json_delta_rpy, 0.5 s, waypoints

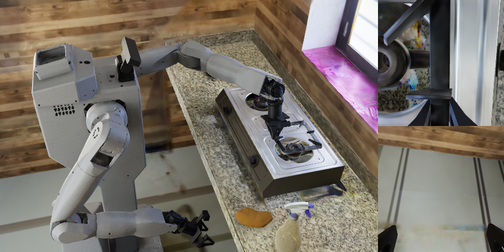R 363 -313 -236, 78 -9 -62, 1 -99 16, 89. L 674 -189 186, 0 -30 -95, -100 -1 1, 18. Base. Camera -6 -1420 1361, 19 75 -64, 97 -24 0

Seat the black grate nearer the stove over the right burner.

{"right": {"position": {"x": 0.1, "y": -0.1, "z": -0.1}}, "left": {"position": {"x": 1.1, "y": -14.3, "z": 0.1}, "grip": 0.00}, "base": {"forward": -0.1, "left": 0.2, "turn_left": 0.0}}
